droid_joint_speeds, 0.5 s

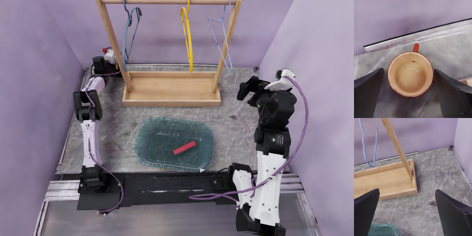R joints -13 40 64 -31 -6 13, 253 -331 393, 99 -10 -11, -13 -97 -22, 87. L joints 5 156 128 3 19 8, 708 321 39, 88 -25 -40, -27 -96 1, 79. Camera -195 -33 940, 51 -2 -86, -3 -100 1

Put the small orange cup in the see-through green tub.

[0.00, 0.00, 0.00, 0.00, 0.00, 0.00, 0.00, 0.00, 0.00, 0.02, -0.02, 0.00, 0.01, 0.09]
